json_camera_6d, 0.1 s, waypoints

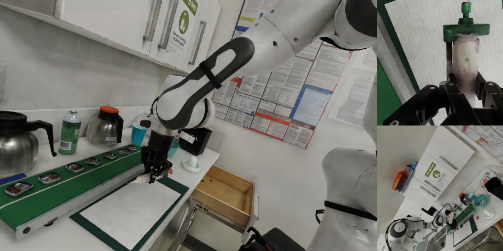R -132 175 622, -31 92 22, 73 38 -57, 27. Camera 432, 29 -93 -23
{"arm": {"position": [-0.132, 0.175, 0.622], "rotation": [0.614, 0.015, 0.789, 0.725, 0.383, -0.572], "gripper": 0.027}}

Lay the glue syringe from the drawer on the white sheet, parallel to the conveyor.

{"arm": {"position": [-0.188, 0.208, 0.591], "rotation": [0.366, -0.117, 0.923, 0.885, 0.350, -0.307], "gripper": 0.000}}
